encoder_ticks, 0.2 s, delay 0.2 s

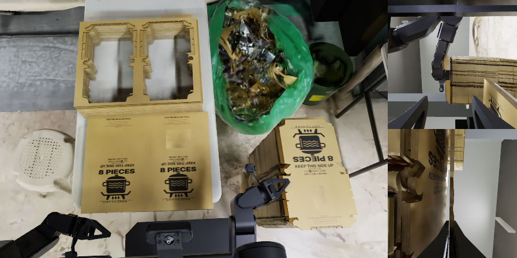R joints 19 -1 -2 -127 84 21 68, 252 -360 239, 38 -92 -11, 4 -10 99, 4. L joints -3 -67 -59 92 -43 53 70, 116 242 176, -28 -96 1, 0 -1 -100, 50. Camera 80 -48 1324, 32 -2 -95, -4 -100 0
2262,2042,2028,597,3003,2288,2819,4,2018,1286,1380,3095,1564,2652,2848,50

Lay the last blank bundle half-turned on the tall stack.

2258,2051,2027,605,3003,2288,2816,0,2019,1286,1379,3095,1564,2652,2848,52
